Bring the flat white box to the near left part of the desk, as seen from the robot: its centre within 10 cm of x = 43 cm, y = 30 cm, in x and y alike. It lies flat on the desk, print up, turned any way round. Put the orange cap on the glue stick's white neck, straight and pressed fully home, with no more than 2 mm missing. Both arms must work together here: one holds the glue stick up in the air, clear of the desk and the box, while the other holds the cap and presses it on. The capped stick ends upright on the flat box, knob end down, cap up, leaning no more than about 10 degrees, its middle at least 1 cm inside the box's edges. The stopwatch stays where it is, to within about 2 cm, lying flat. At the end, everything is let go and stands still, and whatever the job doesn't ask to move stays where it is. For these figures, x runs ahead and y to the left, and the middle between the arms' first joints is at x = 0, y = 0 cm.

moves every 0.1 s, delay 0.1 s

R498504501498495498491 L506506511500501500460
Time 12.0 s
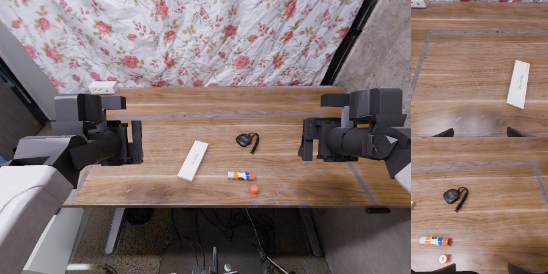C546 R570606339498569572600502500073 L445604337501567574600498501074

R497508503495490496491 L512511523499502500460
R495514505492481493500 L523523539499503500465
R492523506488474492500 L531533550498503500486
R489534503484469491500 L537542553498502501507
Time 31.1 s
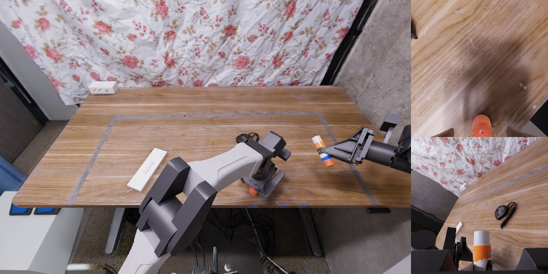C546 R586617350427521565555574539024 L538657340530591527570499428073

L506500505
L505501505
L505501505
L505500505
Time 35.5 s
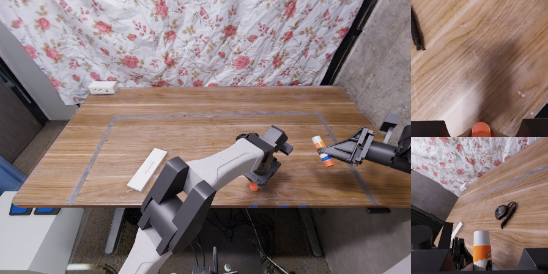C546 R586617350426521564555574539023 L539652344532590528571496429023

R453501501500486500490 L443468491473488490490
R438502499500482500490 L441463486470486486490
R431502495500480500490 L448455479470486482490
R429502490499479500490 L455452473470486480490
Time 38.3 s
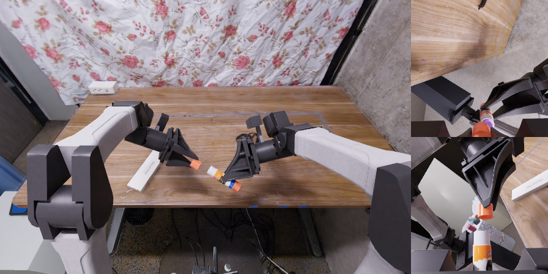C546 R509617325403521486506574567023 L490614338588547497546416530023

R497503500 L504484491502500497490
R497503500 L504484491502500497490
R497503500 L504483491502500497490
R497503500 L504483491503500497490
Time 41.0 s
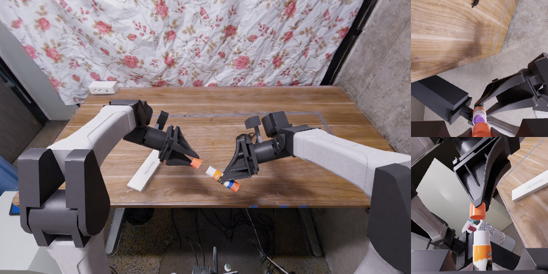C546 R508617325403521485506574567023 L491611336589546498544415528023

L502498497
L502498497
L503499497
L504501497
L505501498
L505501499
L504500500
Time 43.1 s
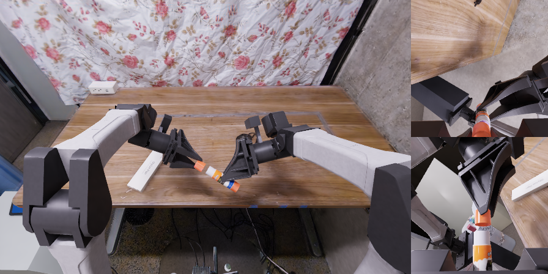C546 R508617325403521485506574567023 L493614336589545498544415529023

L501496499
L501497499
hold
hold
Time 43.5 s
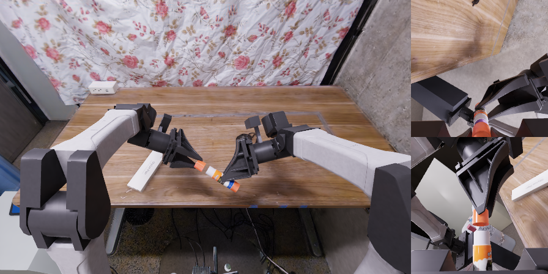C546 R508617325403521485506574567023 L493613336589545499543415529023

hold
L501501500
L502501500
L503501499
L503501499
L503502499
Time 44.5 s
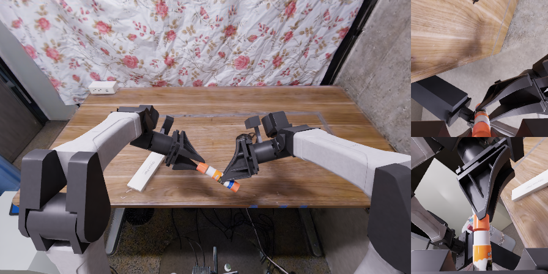C546 R508617325403521485506574567023 L495614335590544498543415529023

L504501499
L505502498
L505502498
L504502498
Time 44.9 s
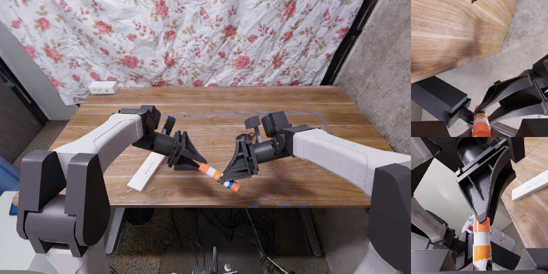C546 R508617325403521485506574567023 L496615334590544498543414529023

L504502498
L504502499
L504502498
L504502498
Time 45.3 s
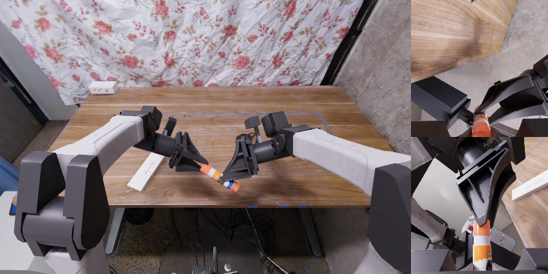C546 R508618325403521485506574567023 L497615334590544499542414529023

L504502498
L503501499
hold
hold
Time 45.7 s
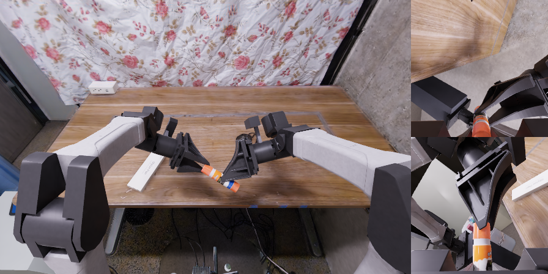C546 R508618325403521485506574567023 L498615334590544499542414529023

hold
hold
R498495502503499502490 L505502495498502501490
R495490504507498504490 L508504491496503500490
R492484506511496506490 L511505486494505501490
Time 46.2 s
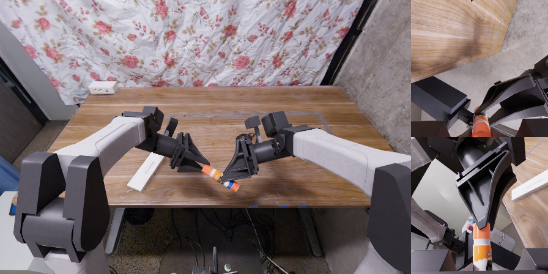C546 R508618325403521485506574567023 L498615334590544499543414528023

R489478507515495509490 L515507480492506501490
R487473509518494511490 L517508476490507501490
R484468510521493513490 L520509472488508501490
R483465511523492514490 L522510469487509501490
R482462511525491515490 L524512466486509501490
R482461511526491515490 L524512465485510501490
R482460511527491516490 L522511467485509501490
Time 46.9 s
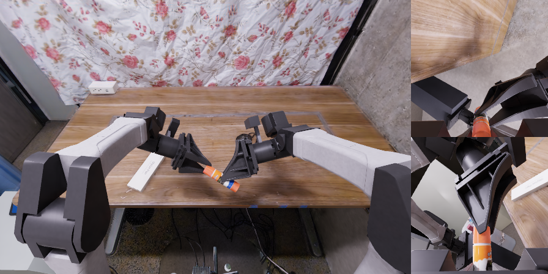C546 R508618326403521486506575566023 L499616333590544499543414527023

R482460511526491516490 L522510467485509501490
R482460511526491516490 L522510467485509501490
R485468510522492513490 L518509473487507501490
R488475508517494510490 L514507479490506501490
R488475508517494510490 L514507479490506501490
R491480507514495508490 L511505483491505501490
R493484505511496507490 L508504487493504500490
R494487504509497505490 L506503490494503500490
R495489504508497505490 L506503490495503500490
R496491503506498504490 L504502493496502500490
R497494502504498503490 L503502495496501500490
R499496501503499502490 L501501497497501500490
R500498500501500501490 L500500499498500500490
R500499500 L499500500
R501500499500500500490 L499500500499500500490
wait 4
R500500499500500500540
R500500499500500500540
R500500499500500500536
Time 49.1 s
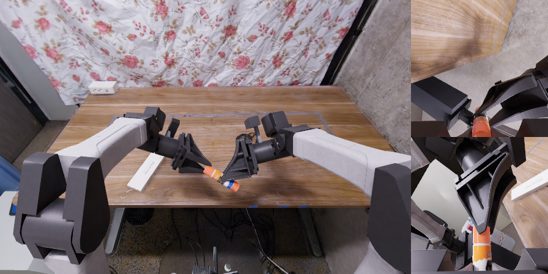C546 R508618326403521486507574567047 L499616333590544499543414528023

R500500499500500500515
hold
hold
L499500502
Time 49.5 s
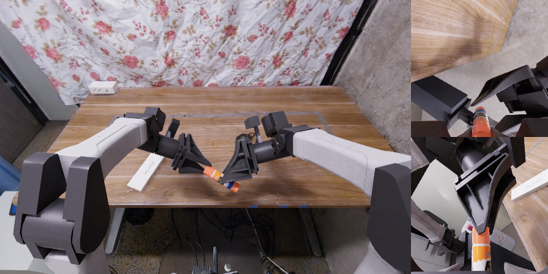C546 R508618326403521486507574567062 L499616333590544498543414529023

L499500502
L499500502
L499500503
L499500503
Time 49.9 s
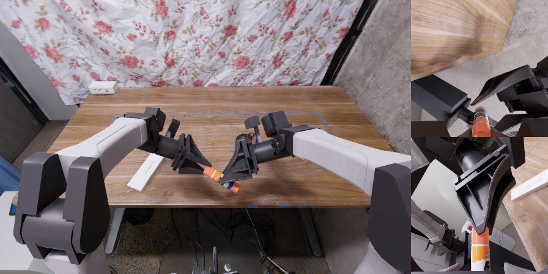C546 R508618326403521486507574567062 L499616332590544498543415529023

R507497503 L499500503
R514494507 L499500503
R524489510500500498500 L494499505
R532486514500501496500 L489498508
R536491505500502490500 L482500512504500503490
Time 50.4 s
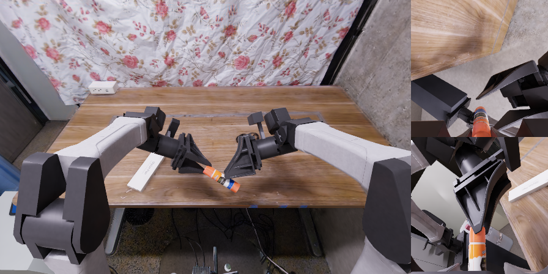C546 R513615331403523488508572569062 L499614333590544498543414528023

R536499495500503483500 L475506516506500506490
R535508490500505476500 L470517518510501512490
R535510491502508471500 L467527520514502518490
R538504497507512470500 L463533522518503524490
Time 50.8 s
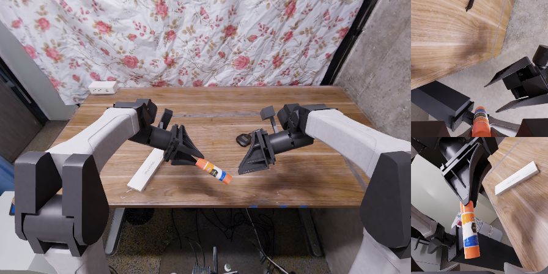C546 R522618331408539492524570568062 L492612338587549503548414518023

R541500499508516469500 L459535525520504528490
R543500503508521470500 L453535528521504530490
R544504509508524471500 L449534530521504532490
R544503513508526473500 L444532530520504533490
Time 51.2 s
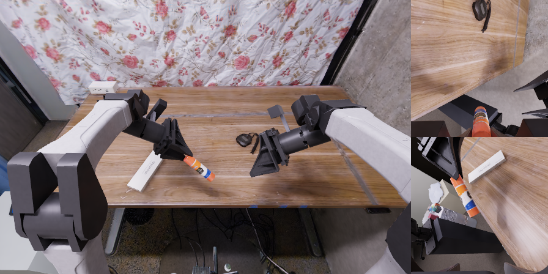C546 R533617331423563509551553567062 L482617346574566514567426497023

R545500515509528475500 L441529531519504534490
R546495516511530477500 L436524531518504535490
R547491515512531479500 L433521531517504536490
R547487514512532481500 L429516530516505537490
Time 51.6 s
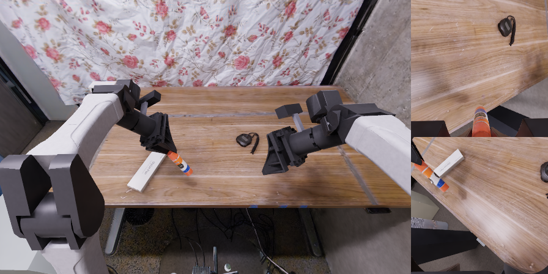C546 R545617334444576532577533555062 L467620354553580527585450481023

R547485514513533483500 L427513529514504538490
R547482512513534485500 L429512526512504536490
R547481510514534487500 L433512523509503534490
R546478508514533489500 L446521519506502527490
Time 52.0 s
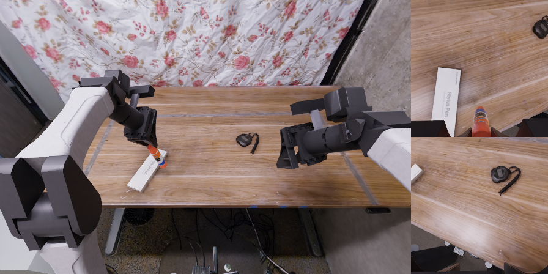C546 R557613337469578555594514532062 L450621359528589537594481473023

R544477506515532491500 L458526518505501521490
R537480504513527493500 L471532516504501514490
R530484503511522495500 L479537511502500510490
R520489502507515497500 L484532509502500507490
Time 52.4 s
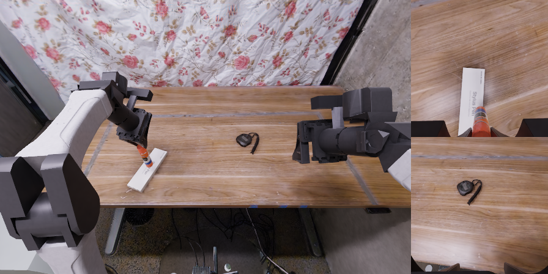C546 R566608338491572569600504509062 L443626361518591538595494470023

R513493501504510498500 L487524510502499506490
R509496499503506499500 L488517511503499505490
R506496498502504499500 L488515511503499505490
R505497498502503499500 L489516508502499505490
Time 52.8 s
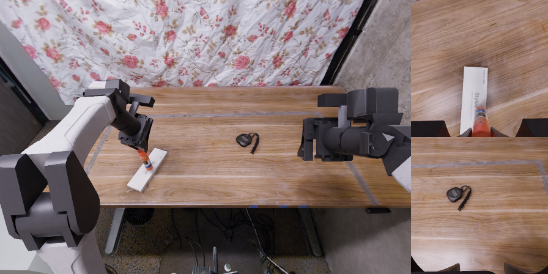C546 R568607339496570571600503503062 L443629362517590540595495470023

R505496497502503499500 L490517506501499505490
R504496497502503499500 L490517505501499505490
R504496497 L490516505501499505490
R504496497 L490514505501499505490
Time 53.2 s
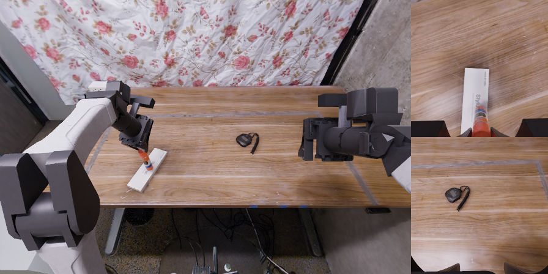C546 R569607339497570571600502502062 L442631363517590540595495470023

R503496497 L491513505501499504490
R503496497 L491513505501499504490
R503496497 L491513505500499504490
R503496497 L491513504500499504490
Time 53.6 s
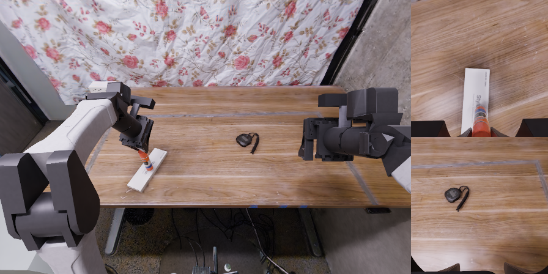C546 R569607339497570571600502501062 L442632363517590540595496470023

R503496497 L491513504500499504490
R502497498 L491513504500499504490
R502498499 L491513504500499504490
L491513504500499504490
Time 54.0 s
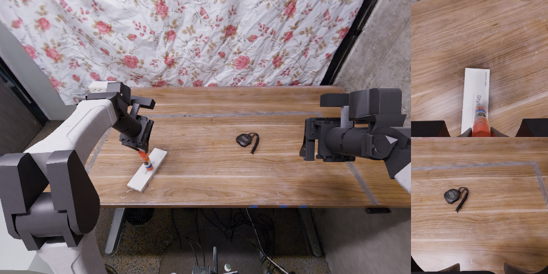C546 R569606338499569572600502500062 L442632363516590540595496470023

L492512503500499504490
L494510502500499503490
L496507502
L497504502
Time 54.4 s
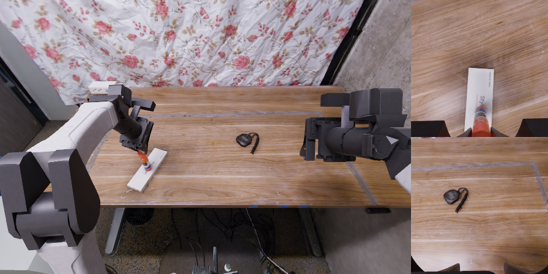C546 R570606339499569572600502500062 L441634363514590541596499470023

L497503501
L498504501
L498504501
L498504500
L498504500
L498504500
L498504500
L498504500
L498504500
L498504500
L498504500
L498504500
L499503500
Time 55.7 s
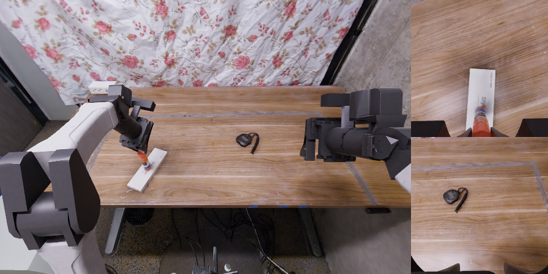C546 R570606339499569572600502500062 L441634364513590541596499471023

L499502499
L499502499
L499502499
L499502499
L499502499
L499502499499500500540
L499502499499500500540
L499502499499500500540
L500501499499500500518
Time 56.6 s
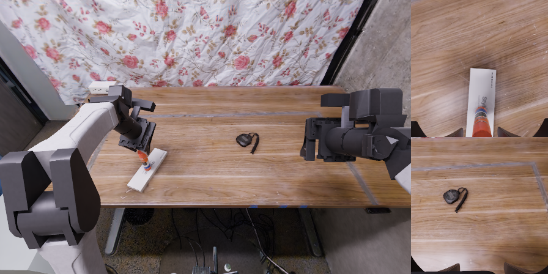C546 R570606339499569572600502500062 L440635364513590541596499471067

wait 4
L501498500
L501498500
L501498500
L501494498
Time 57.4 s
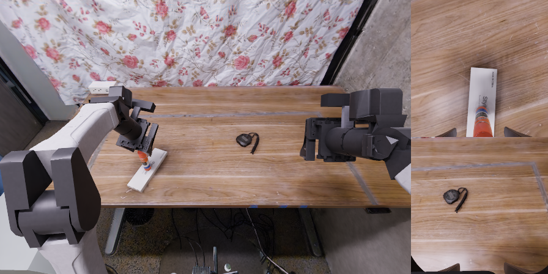C546 R570606339499569572600502500062 L440636364513591540596500471066

L500489497
L499480494
L498470492
L497456489
L496445486
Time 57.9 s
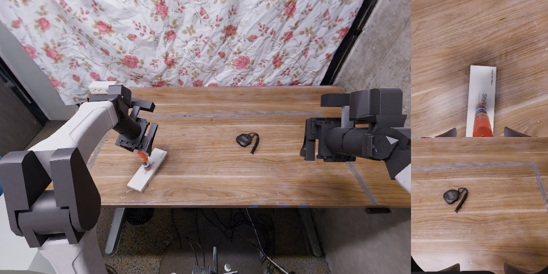C546 R570606339499569572600502500062 L439632363513591539596499471066

L497440481
L497436476
L499442475
L500449476
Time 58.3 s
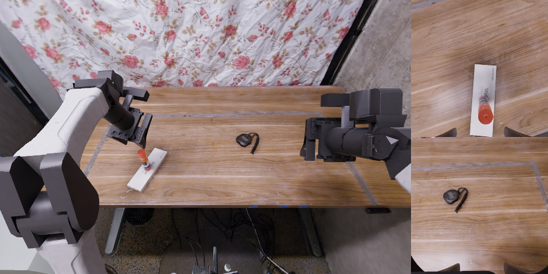C546 R570606339499569572600502500062 L437620361512591539596500471066

L502462479
L503472483
L504477487
L503477490503501499500
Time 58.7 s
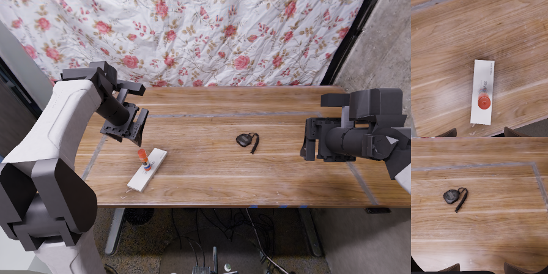C546 R570606339499569572600502500062 L437616358512592537596499471066

L503477493504500499500
L503477494505500499500
L503477494505500499500
L503477494505500499500
L503477494505500499500
L503477494505500499500
L503477494505500499500
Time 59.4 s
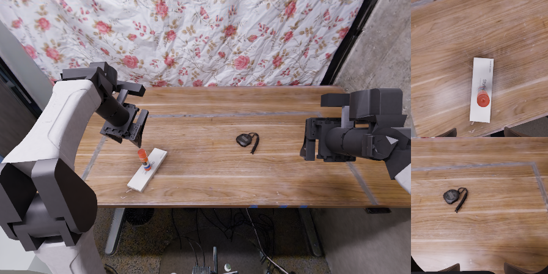C546 R570606339499569572600502500062 L437616357512592537596499471066

L503478495505500499500
L502484496504500499500
L502492499
L502499500
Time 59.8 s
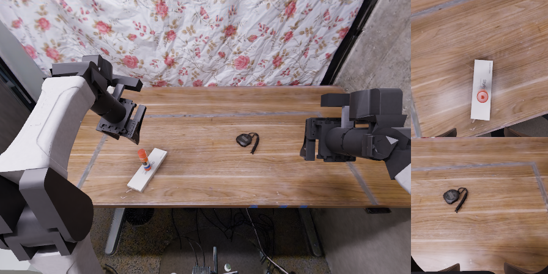C546 R570606339499569572600502500062 L437610356511590541596501471066

L502502501
L502502501
L502502501
L502502501
L502502501
L502502501
L502502501
L502503500
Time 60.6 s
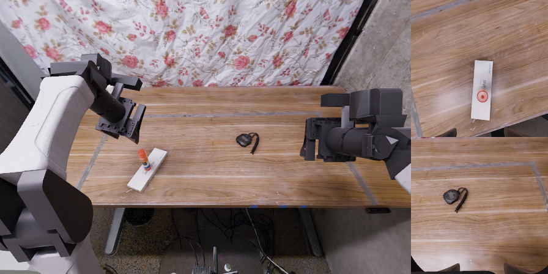C546 R570606339499569572600502500062 L437609356512590542596501471066

L501503500
L501503500
L500503500
L500503500
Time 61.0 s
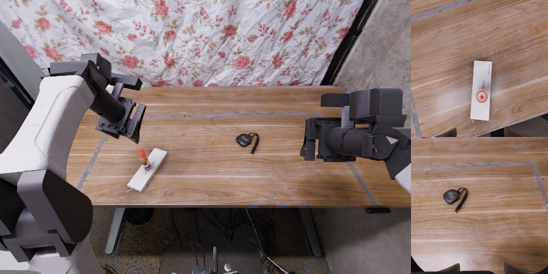C546 R570606339499569572600502500062 L437609356512590542596500471066

L500503500
L500503501
L501503501
L501503501
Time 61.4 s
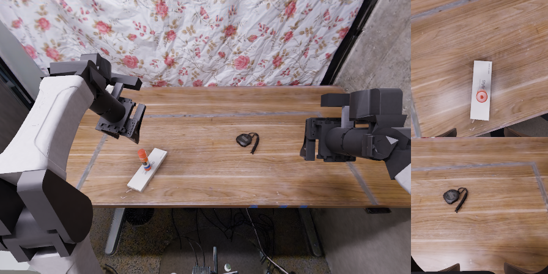C546 R570606339499569572600502500062 L437609356512590542596500471066

L501504501
L501504501
L500504501
L501504501
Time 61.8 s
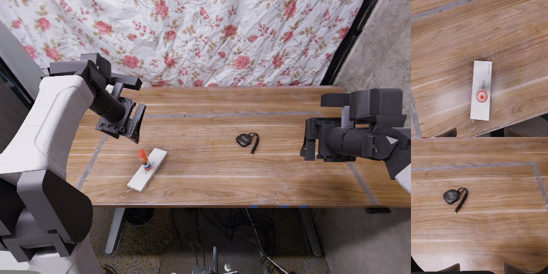C546 R570606339499569572600502500062 L437609356512590542596500471066

L501504500
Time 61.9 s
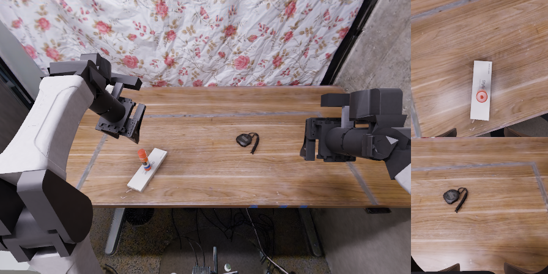C546 R570606339499569572600502500062 L437609356512590542596500471066

done
